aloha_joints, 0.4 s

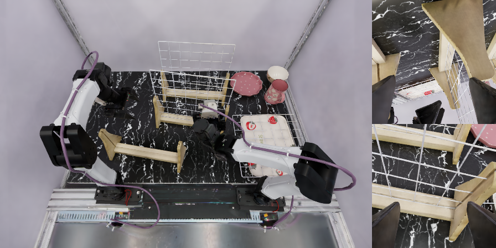R joints 59 80 45 6 58 14, 293 -83 176, 97 -4 -25, 1 -98 18, 72. L joints 4 93 86 -74 17 -77, 319 249 188, 19 -27 -94, 96 -15 23, 82. Camera -142 -5 854, 51 3 -86, 4 -100 -1
[0.067, 1.621, 1.503, -1.284, 0.293, -1.339, 0.93, 1.030, 1.392, 0.782, 0.098, 1.016, 0.250, 0.82]

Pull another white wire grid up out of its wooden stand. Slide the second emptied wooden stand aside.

[-0.010, 1.794, 1.656, -1.223, 0.285, -1.432, 0.94, 1.083, 1.639, 0.906, 0.551, 1.187, 0.114, 0.83]
